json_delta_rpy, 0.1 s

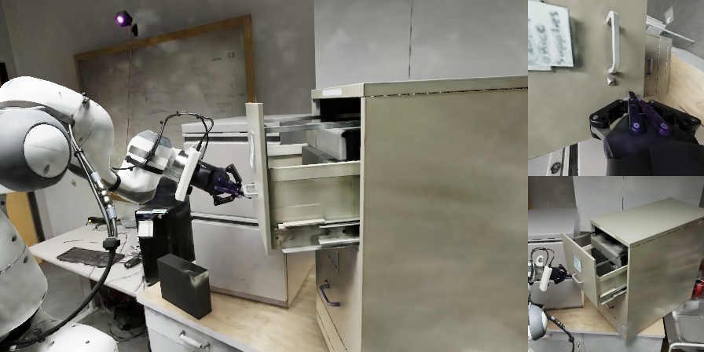R 540 -26 494, 42 -80 -43, -24 36 -90, 0. Camera -168 -555 750, 81 54 -23, 54 -84 -6

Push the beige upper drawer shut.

{"arm": {"position": {"x": 9.0, "y": -11.2, "z": 0.0}, "grip": 0.01}}
